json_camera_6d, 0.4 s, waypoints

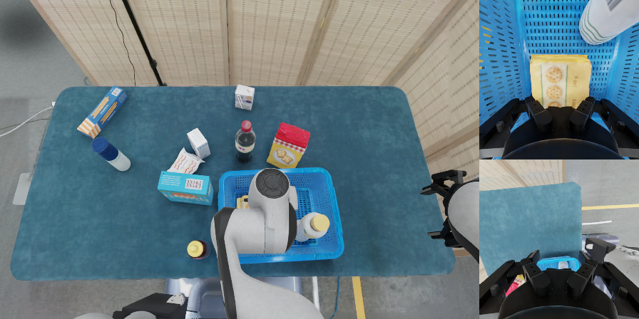R 419 118 552, -2 37 93, -9 93 -37, 84. L 63 168 822, -1 36 93, 3 93 -36, 77. Camera 848, 2 -36 -93
{"right": {"position": [0.419, 0.118, 0.552], "rotation": [0.996, 0.087, -0.016, -0.087, 0.926, -0.366], "gripper": 0.084}, "left": {"position": [0.063, 0.168, 0.822], "rotation": [0.999, -0.028, 0.025, 0.035, 0.931, -0.364], "gripper": 0.077}}

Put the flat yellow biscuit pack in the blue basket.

{"right": {"position": [0.419, 0.118, 0.552], "rotation": [0.996, 0.088, -0.017, -0.088, 0.927, -0.365], "gripper": 0.085}, "left": {"position": [0.062, 0.169, 0.821], "rotation": [0.999, -0.025, 0.028, 0.034, 0.931, -0.364], "gripper": 0.042}}
